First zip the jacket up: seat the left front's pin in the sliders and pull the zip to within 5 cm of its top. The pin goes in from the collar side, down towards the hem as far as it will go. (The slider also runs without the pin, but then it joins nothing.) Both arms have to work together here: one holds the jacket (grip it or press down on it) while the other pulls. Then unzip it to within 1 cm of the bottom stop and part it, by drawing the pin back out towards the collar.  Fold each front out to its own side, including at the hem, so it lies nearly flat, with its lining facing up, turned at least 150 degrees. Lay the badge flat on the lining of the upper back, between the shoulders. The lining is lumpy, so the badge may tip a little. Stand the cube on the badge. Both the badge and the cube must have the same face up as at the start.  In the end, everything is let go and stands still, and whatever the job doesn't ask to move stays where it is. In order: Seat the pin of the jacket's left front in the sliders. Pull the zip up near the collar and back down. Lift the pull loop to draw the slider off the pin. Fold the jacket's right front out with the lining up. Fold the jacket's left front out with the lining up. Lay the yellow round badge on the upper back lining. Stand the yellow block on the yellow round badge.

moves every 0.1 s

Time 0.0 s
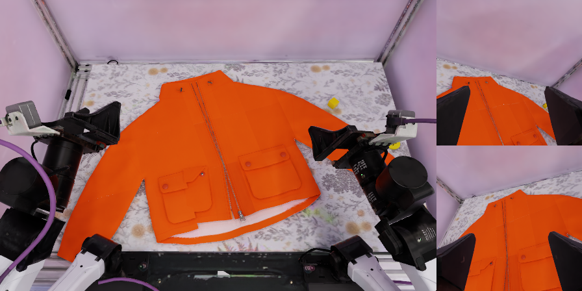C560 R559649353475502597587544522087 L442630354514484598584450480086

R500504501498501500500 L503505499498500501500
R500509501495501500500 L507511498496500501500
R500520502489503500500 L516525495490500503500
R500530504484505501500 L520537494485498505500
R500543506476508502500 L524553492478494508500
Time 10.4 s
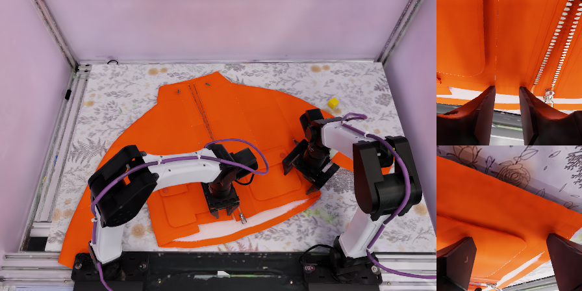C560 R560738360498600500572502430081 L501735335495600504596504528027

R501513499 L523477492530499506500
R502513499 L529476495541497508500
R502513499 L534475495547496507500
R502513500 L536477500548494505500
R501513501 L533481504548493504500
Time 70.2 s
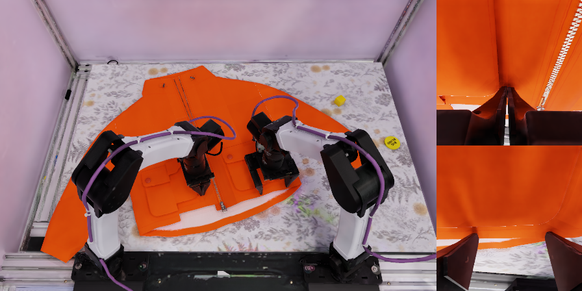C560 R540737356500600500596500529080 L486736352500600500595500532000

R501518498498497500500 L500510497
R501518498498497500500 L500510497
R501518498498497499500 L500510497
R501518498498497499500 L500510497
R501518498498497500500 L500510497
R501518498498497500500 L497510500498502501500
R501518498498497499500 L494510504498503501500
R501518498498497499500 L492511507498504501500
R501518498498497499500 L489511509499505501500
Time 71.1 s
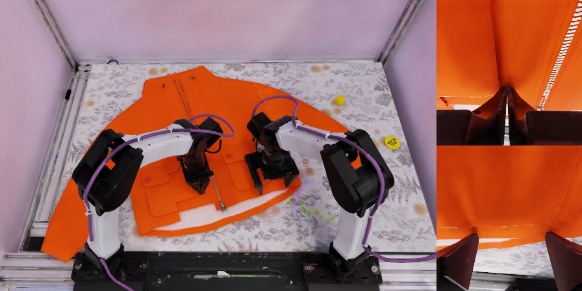C560 R540737356500600500596500529080 L485737354501600499595499530000

R501518498498497500500 L491511506499504502500
R501518498498497500500 L492511502500503502500
R501499498498497499500 L495502500500502503500
R500480499498497499500 L496493499
R499472499498497500460 L497480498500500503500
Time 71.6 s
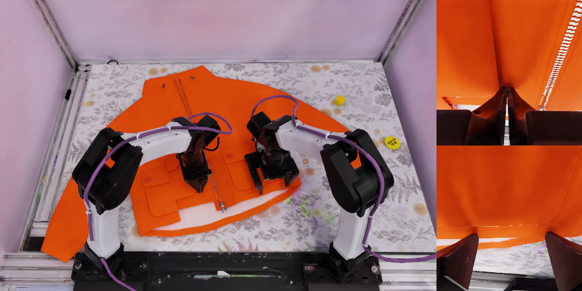C560 R540736357500600499596500530074 L484736355502600498596499528000

R496465499499498500460 L498468498
R488471491502498501461 L491462504504499503522
R481476483504499502488 L482460509508499503522
R470480475508499504492 L462460523518498505519
R463482471511502505500 L446458537526498507500
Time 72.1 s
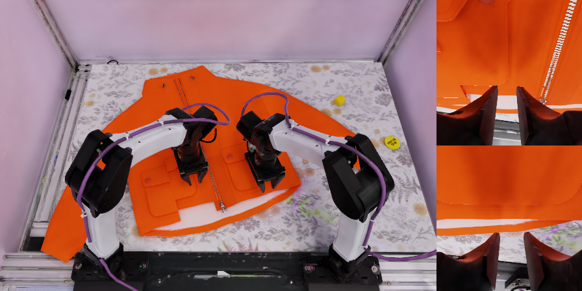C560 R533730352500600501594499535030 L479727360497600506596501529021

R459485468513504506500 L433462548533499510500
R453488470515505507500 L425469552536500513500
R452489474515506508500 L432477550534501513500
R452490477515507508500 L440480549533502512500
R458490483512508508500 L461483538526502509500
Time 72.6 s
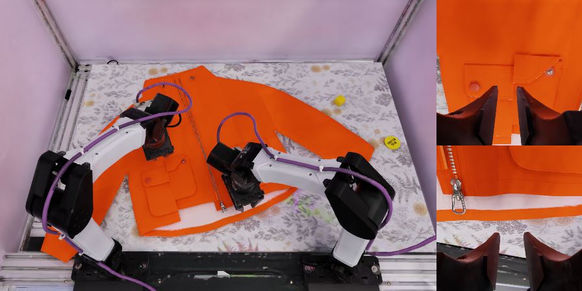C560 R517728338497599514592497539030 L453720376484590540594502533021

R463490488511508507500 L478485528519503506500
R469495495508508506500 L492486518513503503500
R471501501506508506500 L497489510509502501500
R476503505504506505500 L498491505507501500500
R481503506503505505500 L498492502505500500500
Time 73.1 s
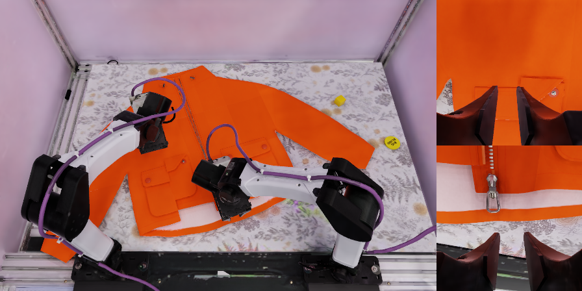C560 R510731333497598519594496535030 L450718382482585549595502531021

R485496506504504505500 L498492501505500500500
R486492506504503506500 L498492501505500500500
R487491506504503505500 L498492501504500499500
R489491506503503505500 L499494501503500499500
R489491506503502505500 L500498501
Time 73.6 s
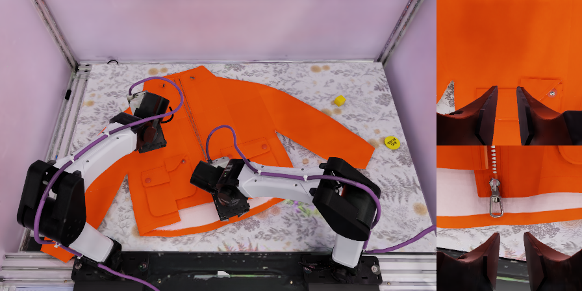C560 R509732334496598520594496533030 L449716382482583553595500531021

R490492505503502504500
R490492505503502504500 L500502499
R493494503502501503500
R496496502
R499497501
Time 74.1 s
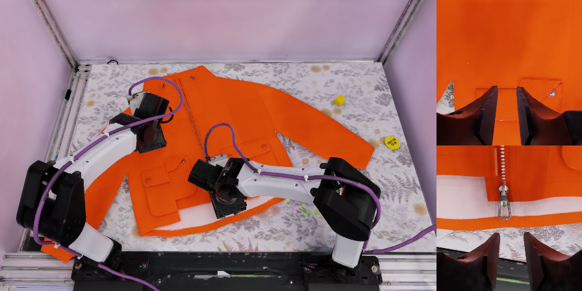C560 R506730335494597523595499532030 L449716382482583553595500531021

R500498500
R500498500
R500498500
R500498500
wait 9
R499506501
R497511502
R493519504
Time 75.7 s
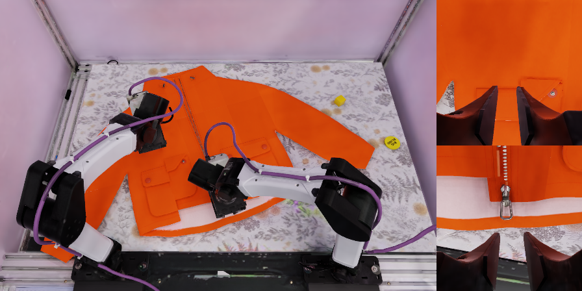C560 R505730335492597524595500532030 L449716382482583553595501531021

R492528505
R494529504
R497527503499500497500
R500519501
R502515500
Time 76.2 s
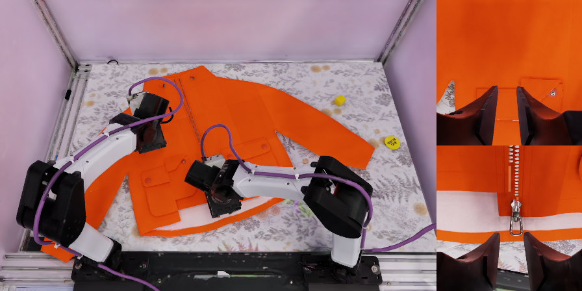C560 R502734337491597524595501532030 L449716382482583553595501531021

R504514500498500497479
R505514499498500497479
R505515499498500496485
R505515498498500496495
R505514498498500497495
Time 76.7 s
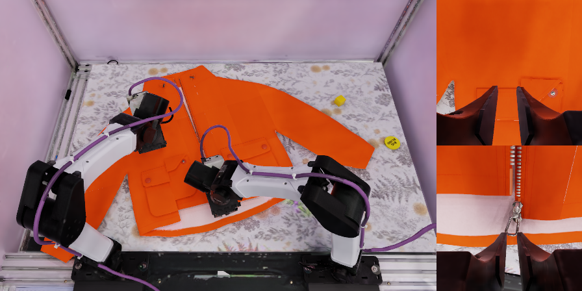C560 R502735337491597524595501532015 L449716382482583553595501531021

R505509499499500497495
R505505498
R504504498
R504504498
R504504498
R506498499498497499490
R508491500497495500490
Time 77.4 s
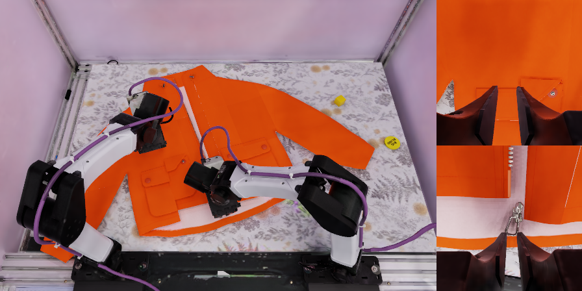C560 R502736337492597524594500533014 L449716382482583553595501531021

R509485500496492500490
R510479499495491500490
R510480499496493500490
R507480499497495501490
R503480498498496502490
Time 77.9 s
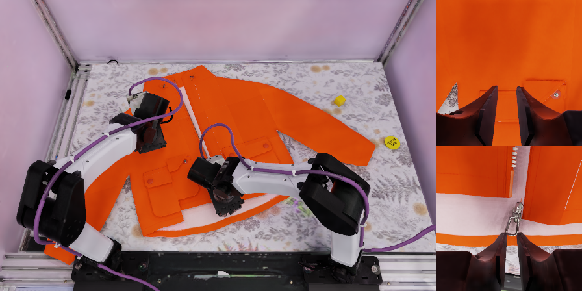C560 R505736337492598519592500539014 L449716382482583553595501531021

R500481497499497503490
R500481498499498503490
R500481497
R499483498
R499489499
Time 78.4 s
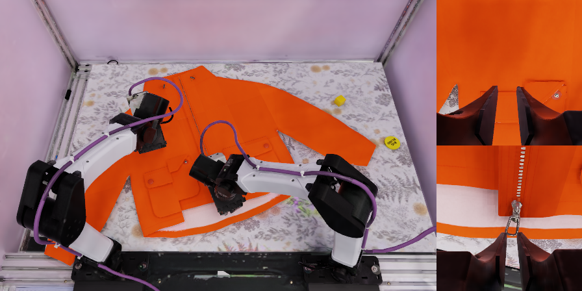C560 R505732337490598519591502541014 L449716382482583553595501531021

R498495499
R497499499
R496499501
R496500501
R496500501
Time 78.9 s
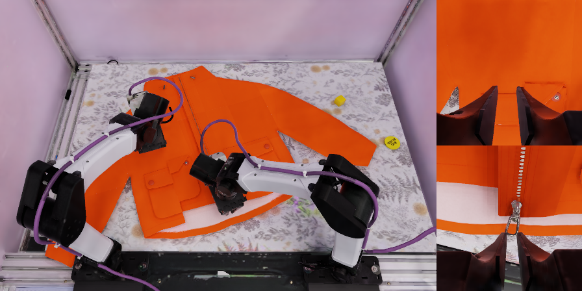C560 R506731337490598518591501541014 L449716382482583553595501531021

R496501502
R497501502
R497501502
R497501501
R497501501
R497501501
R500496503501498501490 L502501502500501500478
R503490504501495502490 L503500504501503500478
R510479506501490504490 L512501515503511500487
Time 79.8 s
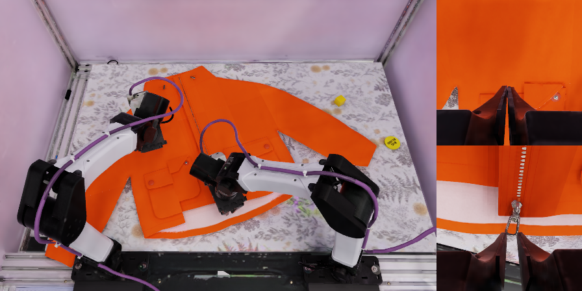C560 R506731337490598518591502542014 L450716382483583553595501531000

R516469508501486506490 L521501526506519500500
R524461511503484507490 L535500544510530500500
R531461511504483506490 L546499556513538499500
R539469510506483505490 L556496565516544498500
R544478507507483503490 L563493569518548497500
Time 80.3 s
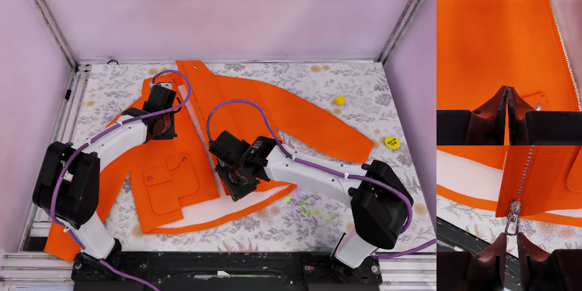C560 R512716342474595518582511557014 L461720397503580560600499496000

R544486507507486502490 L565491566518545497500
R541491508508488501490 L566489562517541497500
R533497506506491500490 L563488549514530498500
R526500504505492500490 L560487537511521498500
R516502501503494499490 L558485524508513499500
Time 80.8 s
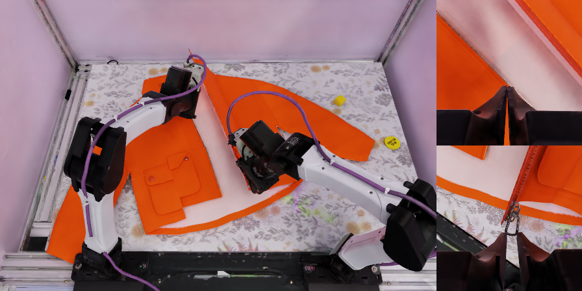C560 R523710345467592522575511565014 L481719418527571564592499461000

R512505500502496498490 L558483517505509499500
R509507500502498497515 L543487509503506499500
R509507499501499497515 L526493503
R509505498501500498514 L509500497
R510502496 L503502498
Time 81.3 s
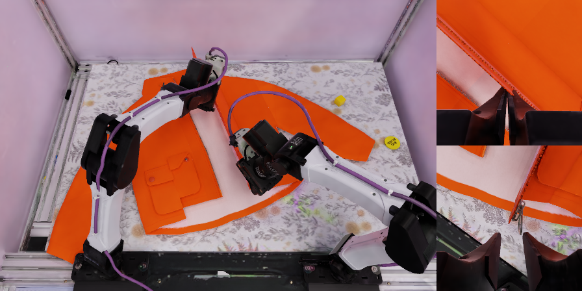C560 R524710345466592522573511568028 L494715421534569564589499454000

R511488491 L503501499
R513476486 L504499500
R513476486 L512494503
R510479489 L520490506
R507488493 L528488509
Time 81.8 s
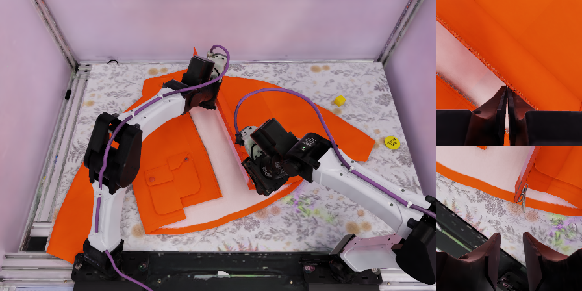C560 R527704343465591524573510568028 L495715422533569564589500455000

R506496494499501497500 L533491508
R504498495499501497500 L534497505
R502497497 L532502504
R501497498 L530506504498498501500
R501497499 L529506505498498501500
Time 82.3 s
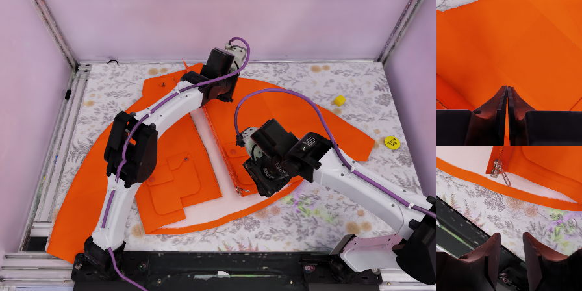C560 R528703342467592523573509568028 L509712428534568565589500454000

R501498499 L531510506
L533515505
L532522504
L530528503498498502500
L526531503498498502500
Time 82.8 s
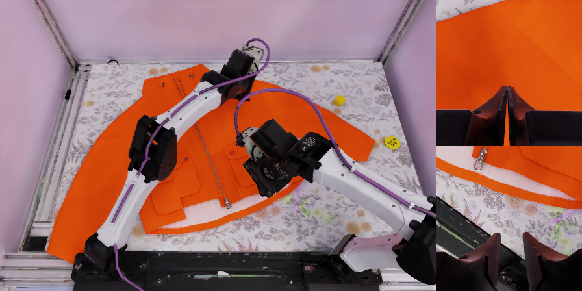C560 R528703341468592523574509567028 L522718432534568565589500454000

L523531503
L516523501
L510514500
L504501498
L501491498
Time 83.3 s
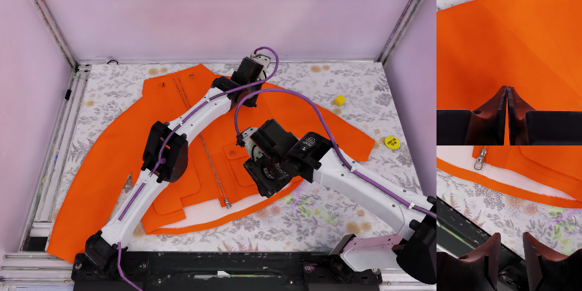C560 R528703341468592523574509567028 L526727432533570564589500454000

L495476496
L488462494
L480460490502498500540
L475457487502498500540
L465462485505492504532
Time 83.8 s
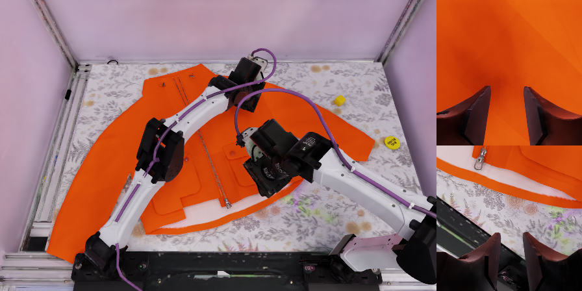C560 R528703341468592523574509567028 L522726428530574560589501454037

L460468489508487507500
L450482486509479515500
L444491482509473520500
L439496478510467526500
L436498472510463530500
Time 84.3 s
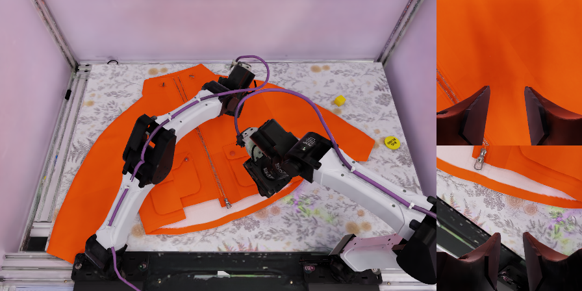C560 R528703341468592523574509567028 L503725422497574567595524478039

L437496468509463531500
L435498466508463532500
L438502470506466530500
L445505474506470528500
L458505478504479523500
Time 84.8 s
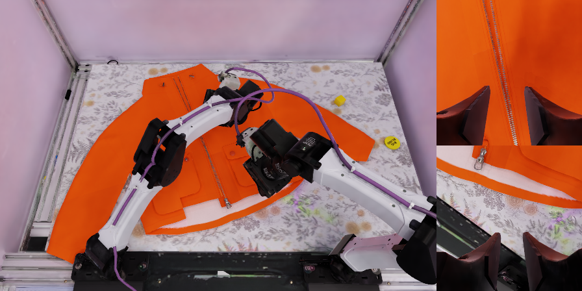C560 R528703341468592523574509567028 L488726414455563563586549512039

L468499482503486517500
L479492488503492512500
L487488494504496508500
L491489496503498507500
L492493496502498507500
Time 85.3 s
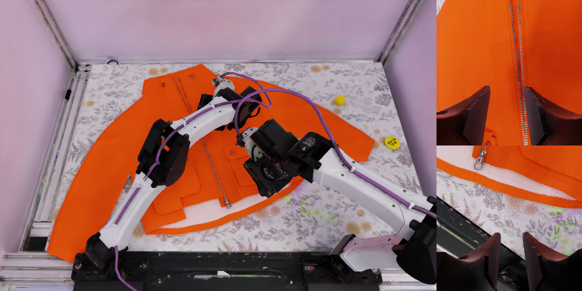C560 R528703341468592523574509567028 L482727410442557558579557522039

L493494496502499506500
L494495497502499505500
L496498498501500504500
L498499498
L499501497
